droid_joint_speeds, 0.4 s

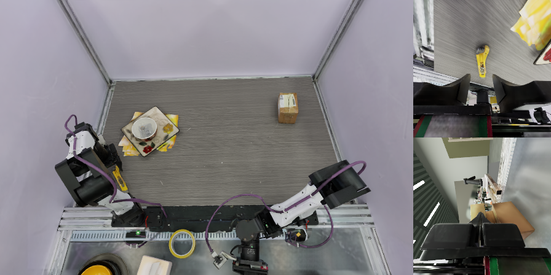R joints 111 76 17 41 -61 76, -246 -133 146, -98 10 -15, 14 -5 -99, 0. L joints 33 87 55 -57 0 1, 181 422 59, 2 1 -100, 53 -85 0, 58. Camera -178 -1 944, 50 3 -86, -1 -100 -3

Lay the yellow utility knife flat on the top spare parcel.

[0.00, 0.00, -0.01, 0.03, 0.01, 0.02, 1.00, 0.00, 0.00, 0.00, 0.00, 0.00, 0.00, 0.33]
